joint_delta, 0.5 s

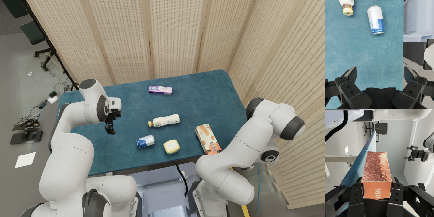R joints -44 44 -19 -132 42 78 38, 207 -356 58, 18 98 -1, -1 2 100, 39. L joints -1 -38 3 -153 -3 112 45, 330 246 296, -5 -8 -100, -100 -5 6, 85. Camera -168 11 1176, 55 -3 -83, -9 -100 -2

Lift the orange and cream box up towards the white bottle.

R529347472411478463567461 L501600542562418458476500
